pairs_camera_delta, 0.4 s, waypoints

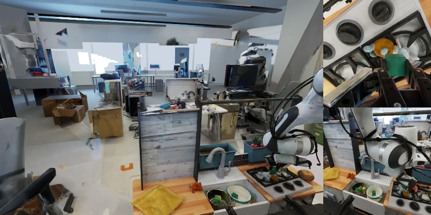R 669 366 892, 7 88 47, -96 -7 28, 29. Camera 711, 0 -96 -28

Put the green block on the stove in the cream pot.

position x=-161 y=+20 z=-32 rotation rx=+4.7 ry=+22.2 rz=+9.5 grip=-29
